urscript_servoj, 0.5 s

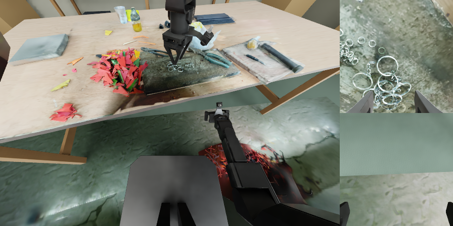R joints 1 9 0 -82 0 0 25, 562 -283 -289, 83 -10 -54, -1 -99 17, 99. L joints 105 -7 -111 63 90 -66 -66, 591 -6 65, 0 0 -100, -86 51 0, 41. Torso joints 200. Base. Camera 219 23 280, 50 0 -86, 0 -100 0
servoj([0.0151, 0.1580, -0.0066, -1.4389, 0.0084, -0.0079, 0.4377]) # right
rq_move(2) # right
servoj([1.8387, -0.1147, -1.9353, 1.1075, 1.5770, -1.1578, -1.1557]) # left
rq_move(151) # left
set_torso([0.200])
set_base([0.000, 0.000, 0.0000])

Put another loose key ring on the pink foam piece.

rq_move(1) # right
servoj([1.8356, -0.1024, -1.9315, 1.1055, 1.5612, -1.1554, -1.1502]) # left
rq_move(149) # left
